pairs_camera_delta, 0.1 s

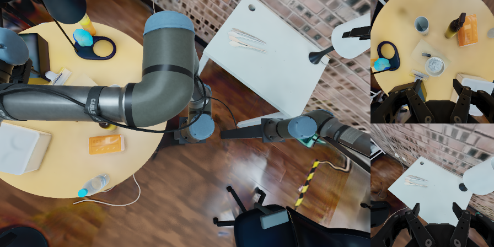R 710 -371 628, -14 -37 92, 99 1 16, 88. L -573 -146 562, -16 12 98, -8 99 -13, 87. Camera 880, 16 -12 -98

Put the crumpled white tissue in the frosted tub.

done
